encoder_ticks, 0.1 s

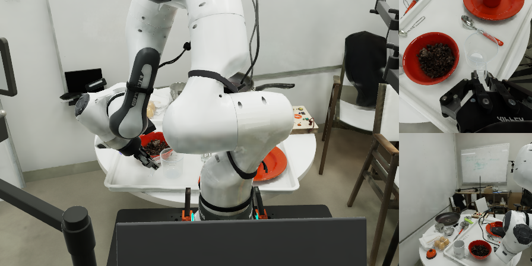R joints 10 36 28 -133 -75 126 -14, 390 196 75, 27 -51 -81, -89 -45 -1, 22. Camera -620 81 833, 85 -3 -53, -4 -100 0
2165,2454,2364,540,1199,3483,1886,22

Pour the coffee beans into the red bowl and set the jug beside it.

2160,2451,2367,538,1199,3490,1884,0
